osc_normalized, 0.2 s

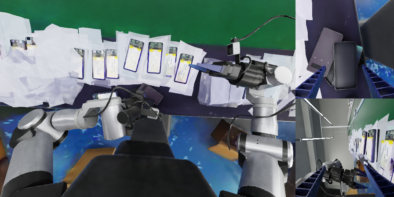R 331 -172 211, 22 98 0, -1 0 -100, 89. L 126 22 86, -13 -34 -93, -98 17 8, 83. Camera 311 2 716, -23 -1 -97, 6 -100 -1

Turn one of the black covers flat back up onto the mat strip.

[0.000, 0.000, 0.000, 0.000, 0.000, 0.000, -0.74, -0.021, 0.005, -0.136, 0.014, -0.095, 0.006, -0.62]
